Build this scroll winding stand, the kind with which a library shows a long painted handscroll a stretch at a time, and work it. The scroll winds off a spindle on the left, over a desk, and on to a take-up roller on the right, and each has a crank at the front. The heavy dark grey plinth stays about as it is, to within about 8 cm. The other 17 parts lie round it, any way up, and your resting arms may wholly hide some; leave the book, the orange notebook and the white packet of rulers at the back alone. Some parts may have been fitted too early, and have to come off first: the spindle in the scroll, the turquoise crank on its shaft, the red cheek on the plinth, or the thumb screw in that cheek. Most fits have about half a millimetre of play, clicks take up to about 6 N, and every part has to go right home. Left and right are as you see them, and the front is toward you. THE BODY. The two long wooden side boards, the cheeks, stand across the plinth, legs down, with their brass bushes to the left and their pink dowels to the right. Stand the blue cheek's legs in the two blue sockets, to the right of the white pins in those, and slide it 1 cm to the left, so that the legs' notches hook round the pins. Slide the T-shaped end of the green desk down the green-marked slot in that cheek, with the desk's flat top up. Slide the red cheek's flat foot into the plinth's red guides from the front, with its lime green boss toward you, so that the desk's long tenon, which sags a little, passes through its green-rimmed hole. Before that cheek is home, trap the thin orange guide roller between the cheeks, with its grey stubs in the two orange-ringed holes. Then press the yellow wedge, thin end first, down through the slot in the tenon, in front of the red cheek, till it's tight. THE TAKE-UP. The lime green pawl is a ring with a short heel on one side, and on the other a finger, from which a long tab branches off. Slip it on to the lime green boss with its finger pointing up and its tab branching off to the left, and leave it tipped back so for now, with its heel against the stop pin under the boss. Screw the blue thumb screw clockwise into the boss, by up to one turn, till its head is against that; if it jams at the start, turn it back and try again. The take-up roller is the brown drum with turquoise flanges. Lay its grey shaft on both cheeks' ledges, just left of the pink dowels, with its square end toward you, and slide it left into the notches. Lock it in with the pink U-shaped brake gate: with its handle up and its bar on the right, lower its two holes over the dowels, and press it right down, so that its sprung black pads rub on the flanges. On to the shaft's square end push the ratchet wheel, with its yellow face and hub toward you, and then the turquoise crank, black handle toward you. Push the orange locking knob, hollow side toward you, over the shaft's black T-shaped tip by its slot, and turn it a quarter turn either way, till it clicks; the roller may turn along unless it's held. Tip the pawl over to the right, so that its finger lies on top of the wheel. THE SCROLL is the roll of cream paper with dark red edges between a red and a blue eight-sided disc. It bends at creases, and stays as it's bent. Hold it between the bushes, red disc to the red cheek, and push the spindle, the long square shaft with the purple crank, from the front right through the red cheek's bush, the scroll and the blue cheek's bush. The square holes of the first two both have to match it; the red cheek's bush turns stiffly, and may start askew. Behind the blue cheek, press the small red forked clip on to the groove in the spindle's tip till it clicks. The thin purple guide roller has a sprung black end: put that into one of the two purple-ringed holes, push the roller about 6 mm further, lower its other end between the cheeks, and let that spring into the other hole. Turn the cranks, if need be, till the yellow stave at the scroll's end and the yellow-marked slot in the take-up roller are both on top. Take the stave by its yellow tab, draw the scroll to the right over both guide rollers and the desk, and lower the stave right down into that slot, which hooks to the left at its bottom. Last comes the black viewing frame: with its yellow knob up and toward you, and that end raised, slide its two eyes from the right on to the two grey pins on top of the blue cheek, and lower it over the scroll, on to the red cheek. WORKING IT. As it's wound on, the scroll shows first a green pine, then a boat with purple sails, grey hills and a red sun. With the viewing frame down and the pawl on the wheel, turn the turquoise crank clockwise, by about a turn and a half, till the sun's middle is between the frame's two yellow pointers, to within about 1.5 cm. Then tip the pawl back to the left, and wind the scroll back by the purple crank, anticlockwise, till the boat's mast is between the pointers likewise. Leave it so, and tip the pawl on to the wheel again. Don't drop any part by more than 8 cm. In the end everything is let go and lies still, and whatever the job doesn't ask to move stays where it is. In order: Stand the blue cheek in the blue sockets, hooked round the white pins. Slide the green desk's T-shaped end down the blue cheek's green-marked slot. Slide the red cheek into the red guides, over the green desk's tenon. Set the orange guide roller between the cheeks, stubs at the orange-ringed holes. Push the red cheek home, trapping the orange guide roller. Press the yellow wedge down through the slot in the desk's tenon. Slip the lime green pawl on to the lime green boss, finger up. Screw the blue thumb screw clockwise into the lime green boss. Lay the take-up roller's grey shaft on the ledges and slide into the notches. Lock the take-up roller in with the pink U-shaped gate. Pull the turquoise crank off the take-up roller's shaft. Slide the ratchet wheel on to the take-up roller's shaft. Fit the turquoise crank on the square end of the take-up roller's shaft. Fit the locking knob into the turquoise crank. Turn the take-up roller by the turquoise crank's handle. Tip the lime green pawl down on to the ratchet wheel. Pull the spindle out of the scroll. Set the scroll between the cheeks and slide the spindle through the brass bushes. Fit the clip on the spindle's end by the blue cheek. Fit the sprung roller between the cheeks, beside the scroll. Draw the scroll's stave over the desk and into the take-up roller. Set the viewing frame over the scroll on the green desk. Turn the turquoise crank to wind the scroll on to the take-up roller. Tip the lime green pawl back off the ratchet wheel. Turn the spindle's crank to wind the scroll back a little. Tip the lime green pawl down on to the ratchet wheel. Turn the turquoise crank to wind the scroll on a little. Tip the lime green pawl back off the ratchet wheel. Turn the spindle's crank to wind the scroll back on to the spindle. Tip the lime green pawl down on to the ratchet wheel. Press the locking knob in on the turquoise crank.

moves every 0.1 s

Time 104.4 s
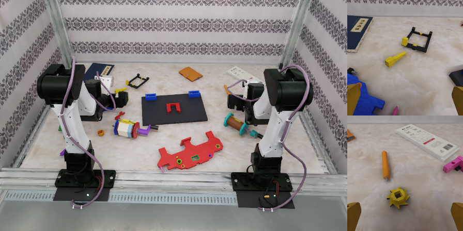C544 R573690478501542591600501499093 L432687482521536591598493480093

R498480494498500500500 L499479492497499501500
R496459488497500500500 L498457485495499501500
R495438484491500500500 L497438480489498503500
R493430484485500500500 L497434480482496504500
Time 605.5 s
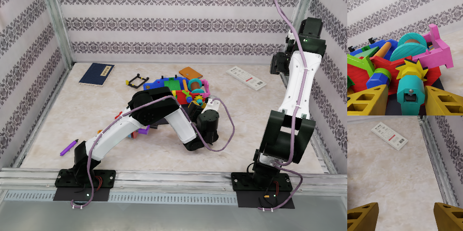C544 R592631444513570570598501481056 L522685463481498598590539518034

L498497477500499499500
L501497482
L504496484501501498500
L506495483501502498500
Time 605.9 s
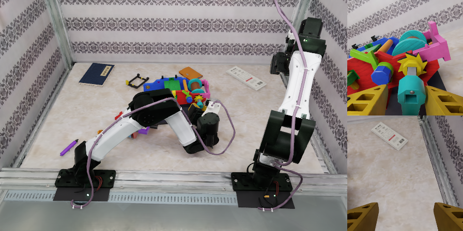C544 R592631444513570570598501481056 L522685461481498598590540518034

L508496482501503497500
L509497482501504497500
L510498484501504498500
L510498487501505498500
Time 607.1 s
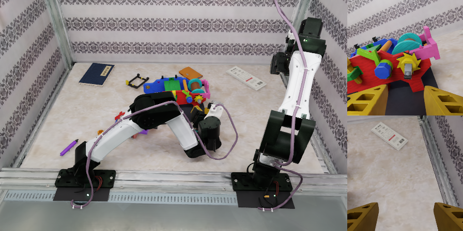C544 R592631444513570570598501481056 L525684455484498599591537516034

hold
hold
hold
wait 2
L500501500499501501515
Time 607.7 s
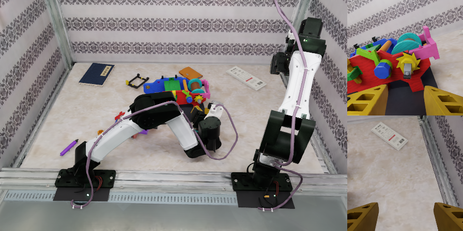C544 R592631444513570570598501481056 L525684455484498599591537516037

L500500499498502501515
L499499498496502500509
L499495498496502499500
L499494497495502498500
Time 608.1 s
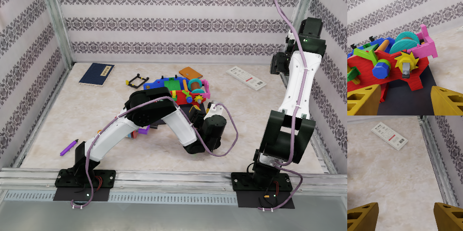C544 R592631444513570570598501481056 L525684456486501599592538512049

L497499495494502500500
L496504494493503501500
L496502493492503501500
L496499491491504500500
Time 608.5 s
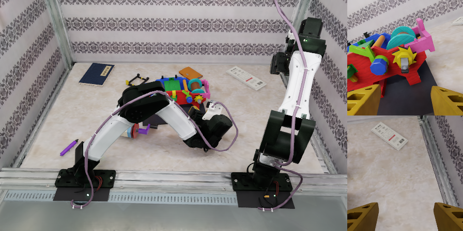C544 R592631444513570570598501481056 L524685454491509599591540505049

L496495490489504499500
L496492488485506498500
L496490486482507498500
L495489485479509498500
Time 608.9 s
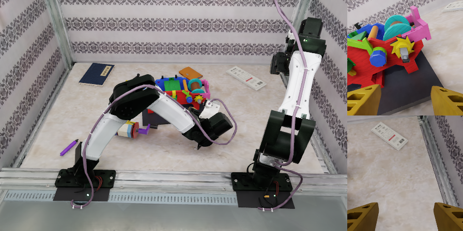C544 R592631444513570570598501481056 L523685451498526597591539491049

L495490483478509499500
L494492483477510499500
L492496482477510501500
L491498482477511502500
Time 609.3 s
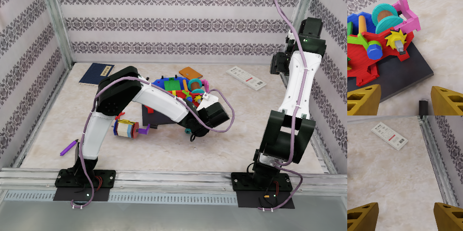C544 R592631444513570570598501481056 L522682446510548587591532473049

L490500482477511502500
L489501483476511503500
L488501486476511503500
L487499487476511503500
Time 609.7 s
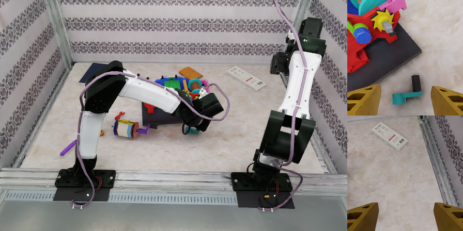C544 R592631444513570570598501481056 L520682440519568571587523456049

L489497486477512502500
L493496490484509502500
L495495490486509502500
L497494492487509501500
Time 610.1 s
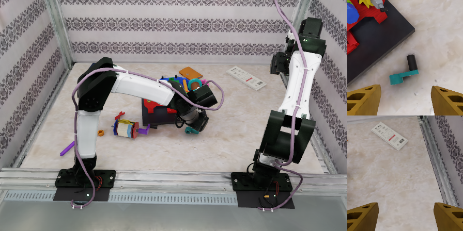C544 R592631444513570570598501481056 L517684435522582553582514445049

L498489494488509500500
L500484496489509498500
L502482496490509498500
L502483496490509498500
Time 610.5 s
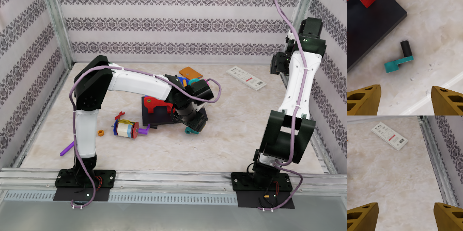C544 R592631444513570570598501481056 L516683432524589539579505439049

L501485497491508498500
L501487500495506498500
L502487502499504498500
L504486505502503498500
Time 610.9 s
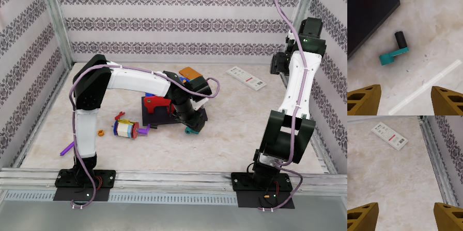C544 R592631444513570570598501481056 L515683430525592530577500436049

L505485507503503497500
L506485508503502497500
L506485508504502497500
L505486508504501497500
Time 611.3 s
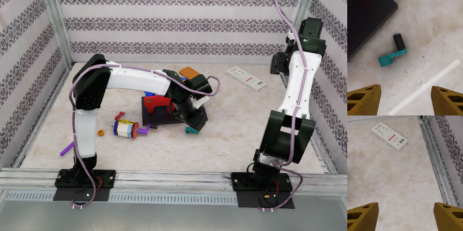C544 R592631444513570570598501481056 L516681430527591530575499434049

L502491506503501498500
L500496505
L500499504
L501500502
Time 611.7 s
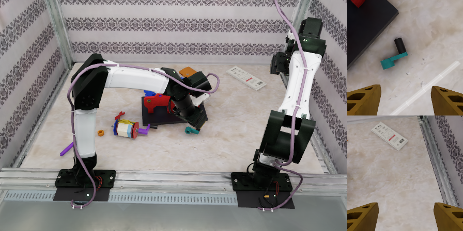C544 R592631444513570570598501481056 L516680431528591531575500433049

hold
hold
hold
hold
hold
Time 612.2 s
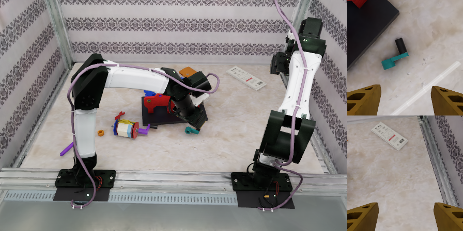C544 R592631444513570570598501481056 L515680432528591532575500434049

hold
hold
hold
hold
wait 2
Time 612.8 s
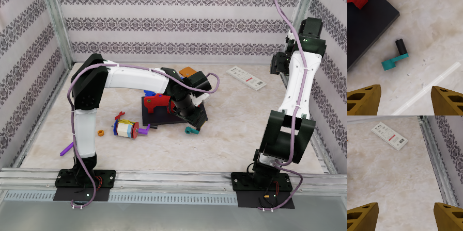C544 R592631444513570570598501481056 L516680432528590532575500434049

hold
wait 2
L499497502500507504491
L498493504500514508491
L497495505499520511495
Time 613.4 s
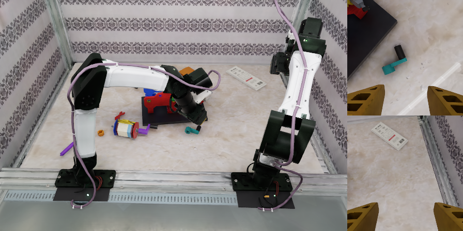C544 R592631444513570570598501481056 L518675433531589533571502429041

L492505505497524515500
L487519502495526519500
L485527499493528521500
L486526497493529520500
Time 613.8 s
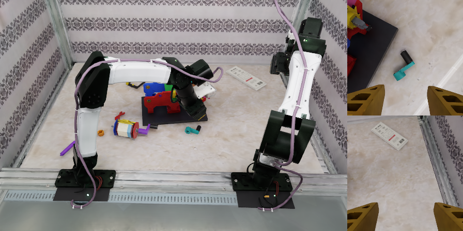C544 R592631444513570570598501481056 L517674438528591529554510416041

L487524497492530518500
L487524496492530516500
L487525496491530515500
L486527495490530515500
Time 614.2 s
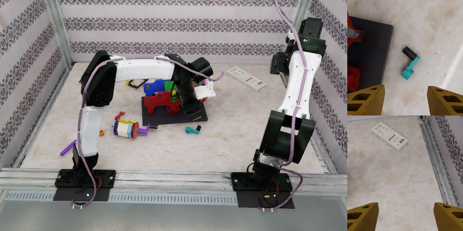C544 R592631444513570570598501481056 L516676440524595522529514405041

L487527496490530514500
L487528495489531513500
L486529494489531512500
L487530494488531510500
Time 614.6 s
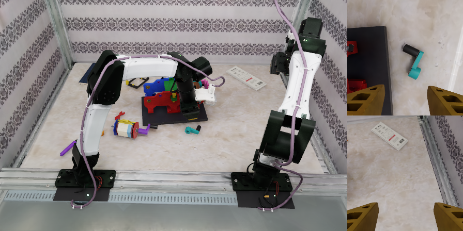C544 R592631444513570570598501481056 L516680443521597514503513401041

L486530493488530509500
L488526491488523508500
L489524489489519507500
L491523488489515506500
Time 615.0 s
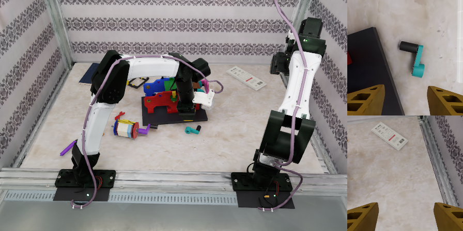C544 R592631444513570570598501481056 L515684444520598507482511402041

L490523488489513505500
L489524490489511505500
L489525490489511505500
L490526490489510506500
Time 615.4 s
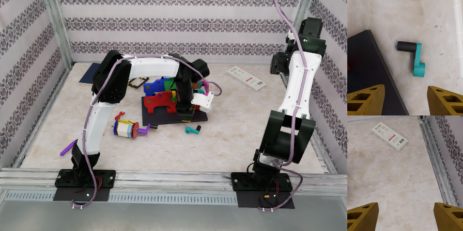C544 R592631444513570570598501481056 L514686445519598504472509404041

L491525489489509506500
L491522488490506505500
L491517488490504504500
L492514488491503504500
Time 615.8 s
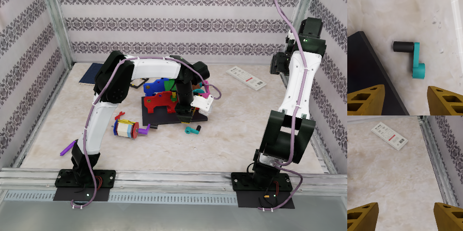C544 R592631444513570570598501481056 L514689445518598502467508406041

L491514489491502504500
L491514489491501504500
L491514488491501504500
L491514489491501504500
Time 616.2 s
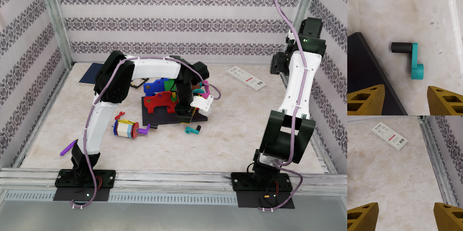C544 R592631444513570570598501481056 L514690444518598499466505406041

L492512490493501504500
L493508492495501503500
L495504495497500502500
L496502497
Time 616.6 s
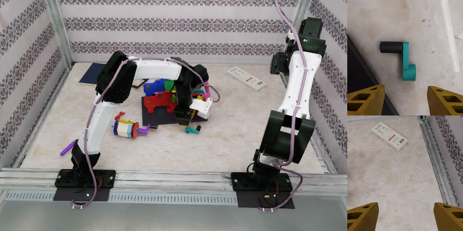C544 R592631444513570570598501481056 L512692442516599494465500406041

L497502499
L498502500
hold
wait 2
L505509502502500499500
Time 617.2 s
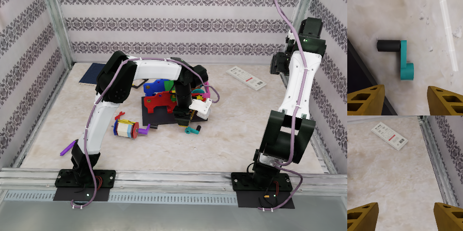C544 R592631444513570570598501481056 L512692442515599493466499406041

L510515504503500498500
L514519505504499496500
L518518508506499495500
L518511508506499494500
